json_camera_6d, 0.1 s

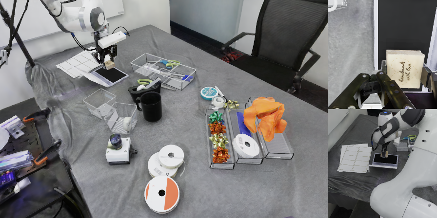R -296 -237 1107, 4 72 69, -70 52 -50, 50. Camera 611, -6 -73 -68
{"arm": {"position": [-0.296, -0.237, 1.107], "rotation": [0.714, 0.460, -0.529, -0.699, 0.515, -0.496], "gripper": 0.050}}

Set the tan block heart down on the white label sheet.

{"arm": {"position": [-0.327, -0.271, 1.104], "rotation": [0.718, 0.446, -0.535, -0.694, 0.513, -0.505], "gripper": 0.010}}
